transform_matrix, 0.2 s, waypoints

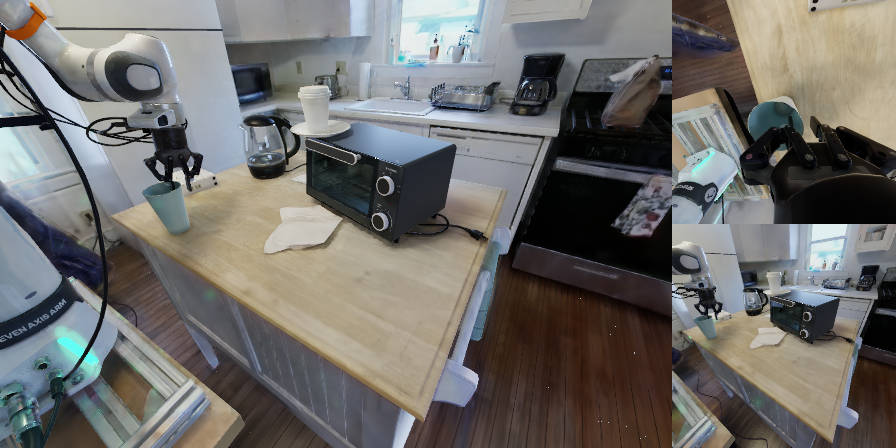R 371 174 112, -13 4 -99, 95 -27 -13, 36. Camera 12 -556 420, 71 45 -54, 51 -86 -5
matrix: 0.277 0.953 -0.125 0.371 0.961 -0.274 0.037 0.174 0.000 -0.131 -0.991 0.112; gripper: 0.036

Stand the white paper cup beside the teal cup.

matrix: 0.283 0.951 -0.127 0.373 0.959 -0.281 0.036 0.172 -0.002 -0.132 -0.991 0.137
